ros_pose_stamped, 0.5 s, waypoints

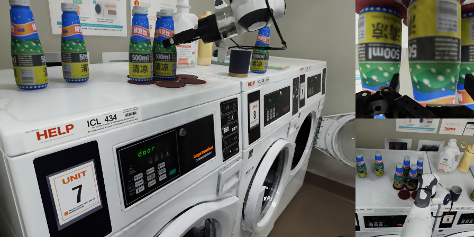R 756 -154 113, 84 41 -36, -44 90 0, 85. Camera 202 432 145, 61 -72 -33, -75 -66 5
pose: {position: {x: 0.7556, y: -0.1537, z: 0.1129}, orientation: {x: -0.186, y: 0.804, z: 0.127, w: 0.550}}
gripper: {position: 0.0846}

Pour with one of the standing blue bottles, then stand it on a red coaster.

pose: {position: {x: 0.6941, y: -0.1144, z: 0.1359}, orientation: {x: -0.159, y: 0.838, z: 0.111, w: 0.511}}
gripper: {position: 0.0844}
